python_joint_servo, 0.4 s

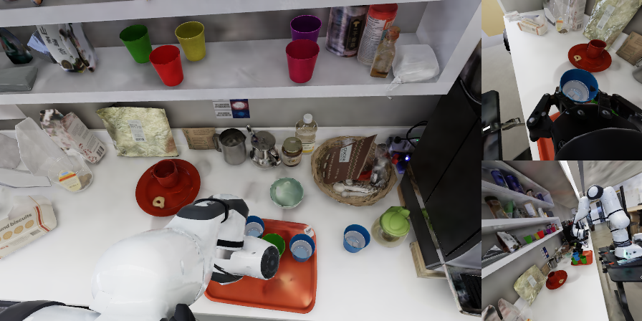R joints -3 7 -8 -150 88 132 30, 456 50 154, 38 68 -63, 88 -48 0, 68. Camera 138 -199 1029, 56 12 -82, 7 -99 -11
arm.servo_j([-0.058, 0.121, -0.143, -2.620, 1.535, 2.296, 0.530])
arm.gripper.move(0.068)

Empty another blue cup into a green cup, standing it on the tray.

arm.servo_j([-0.225, 0.120, -0.306, -2.597, 1.296, 2.142, 0.529])
arm.gripper.move(0.029)
